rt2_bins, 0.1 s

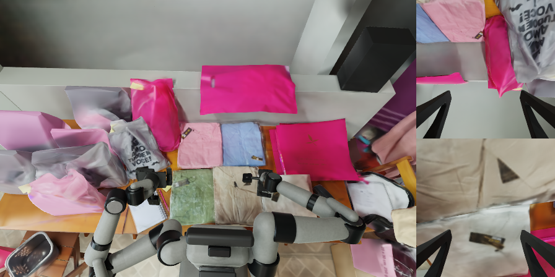R 318 -222 126, 4 -1 -100, 99 -12 4, 89. L 277 250 381, 78 -1 -62, -1 100 -2, 89. Camera -100 22 1246, 52 3 -85, 5 -100 -1

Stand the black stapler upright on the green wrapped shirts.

0 128 114 128 128 130 118 4 128 128 128 128 128 128 2
